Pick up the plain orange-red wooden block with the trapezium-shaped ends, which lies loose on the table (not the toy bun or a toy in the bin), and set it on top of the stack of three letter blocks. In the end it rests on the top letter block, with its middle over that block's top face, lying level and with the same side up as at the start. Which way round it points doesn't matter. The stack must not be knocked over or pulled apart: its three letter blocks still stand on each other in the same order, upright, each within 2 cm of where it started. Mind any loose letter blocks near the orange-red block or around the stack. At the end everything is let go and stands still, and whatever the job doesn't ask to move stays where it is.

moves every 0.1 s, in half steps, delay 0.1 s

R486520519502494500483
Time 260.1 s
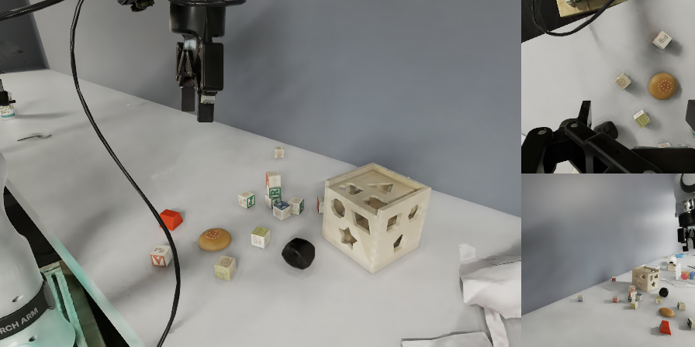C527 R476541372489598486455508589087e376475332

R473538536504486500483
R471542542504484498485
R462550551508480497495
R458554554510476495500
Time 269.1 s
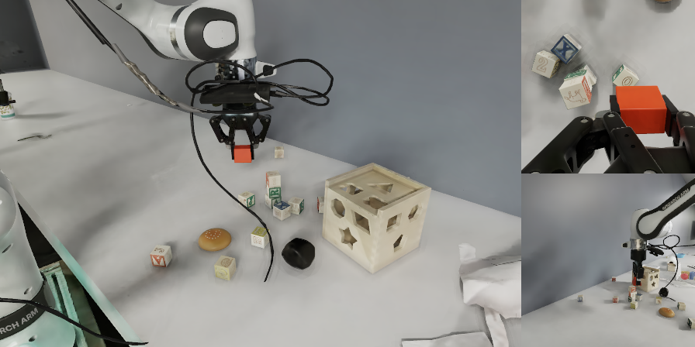C527 R489582431501600500400501507040e408471354

R496500502
R496498502
R496498504
R496500504
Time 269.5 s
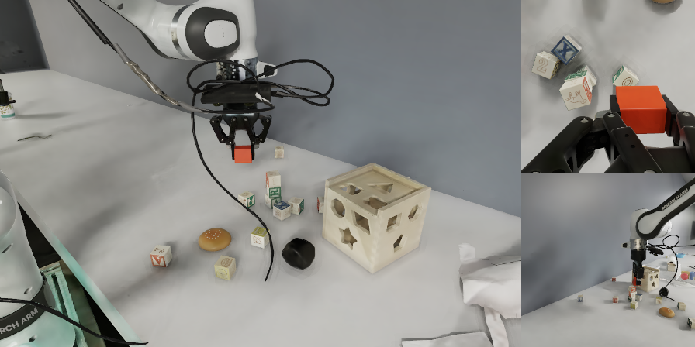C527 R489582431501600499400501507040e408471355

R495500506
R495502506
R495500506
R494500504
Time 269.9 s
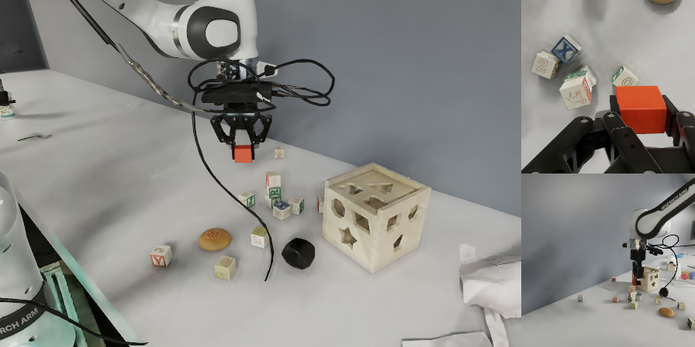C527 R489582431500600499400500507040e409471355

hold
hold
hold
hold
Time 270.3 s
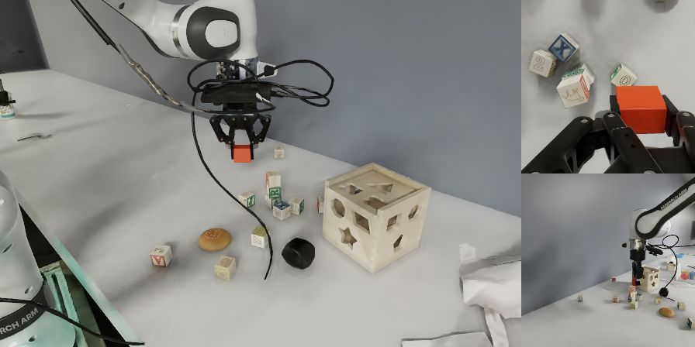C527 R489582431500600500400500507040e409471355

R530502500
R558504499
R582510501
R589518503
R583522503
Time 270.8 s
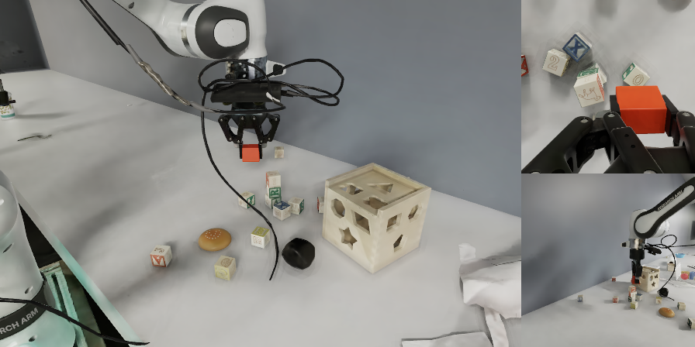C527 R495582431500600500400500507040e412472357

R563518505
R545524504
R529526506
R522528502
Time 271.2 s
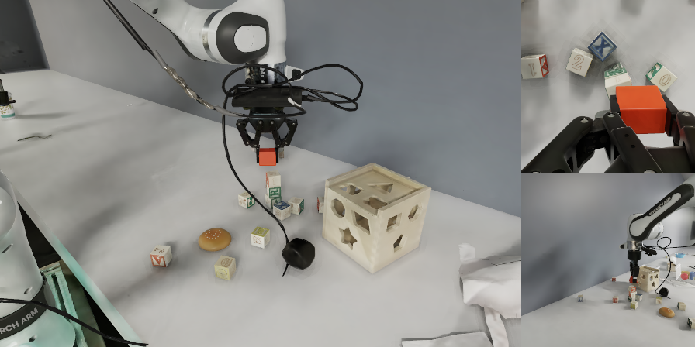C527 R504585431499600499400499507040e417474362

R520526502
R520524502
R520524502
R518524503
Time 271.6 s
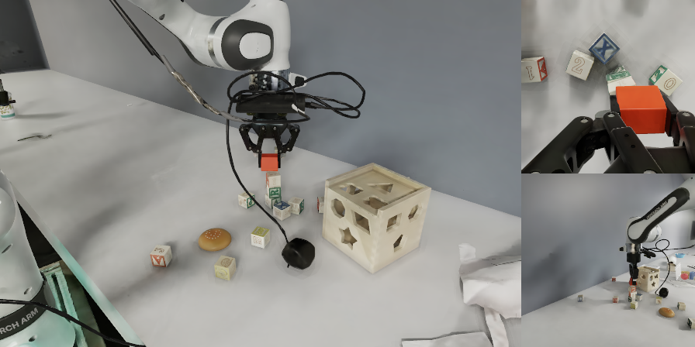C527 R505589431498600498400498507040e419475364

R516524503
R514520503
R514514503504502496490
R512510503504502496490
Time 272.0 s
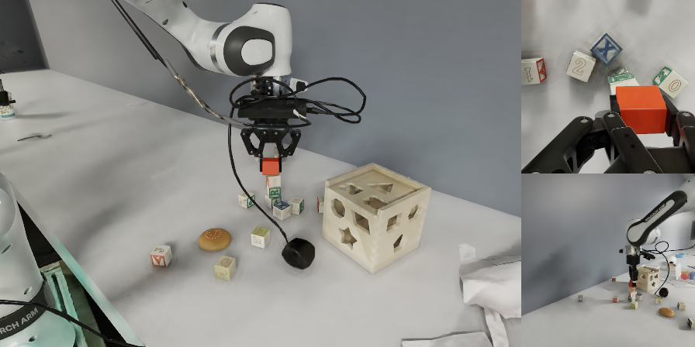C527 R505591431498600498400498507040e421476366

R512506501504502496490
R512504501504500496490
R512504501504500496490
R508504501
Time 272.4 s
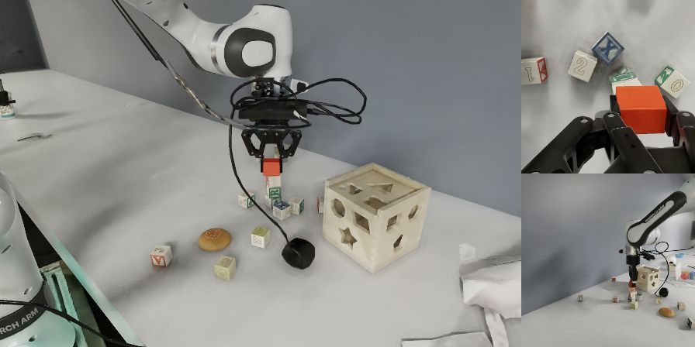C527 R506592432498600498400498507040e421476366

R504504500
R498504500
R496504500
R494502500
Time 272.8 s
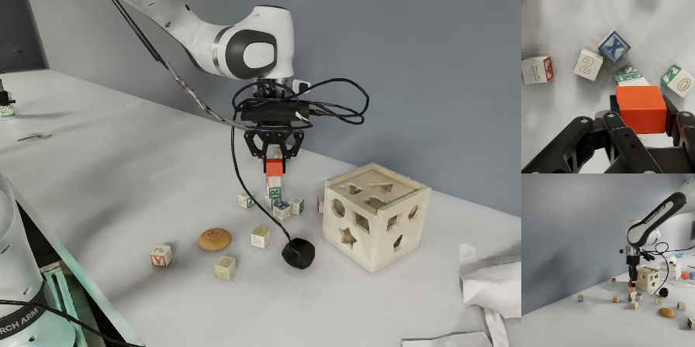C527 R507592432500600499400500507040e421476366

R496500498
hold
hold
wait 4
R498498498500500500520
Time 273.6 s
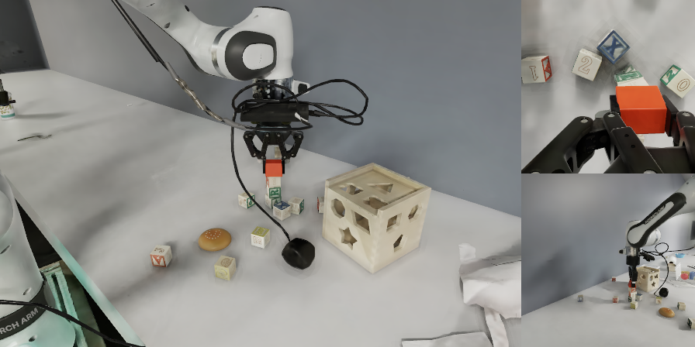C527 R507592432499600499400500507040e421476366

R498498498500500500520
R498498498500500500520
R498498500502500500514
R500498500502500500506
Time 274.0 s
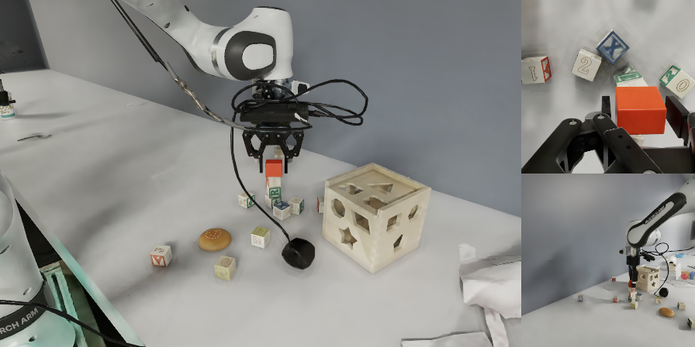C527 R507592432499600499400499507057e421476366

hold
hold
hold
hold
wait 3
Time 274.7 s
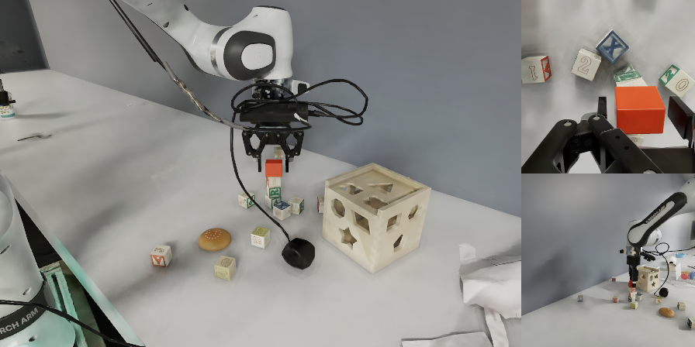C527 R507592432499600500400499507060e421476365

R500480500498500500527
R500462500498500500527
R500430500498500500525
R498402498498500500516
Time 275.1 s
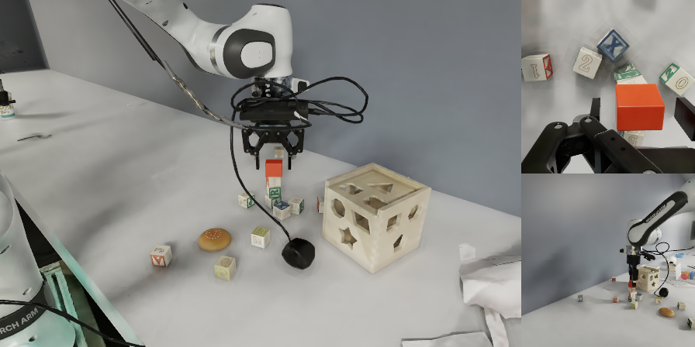C527 R507590432500600501400500507075e420475364

R498380498496500502508
R498370496
R498404496
R500444496494500502500
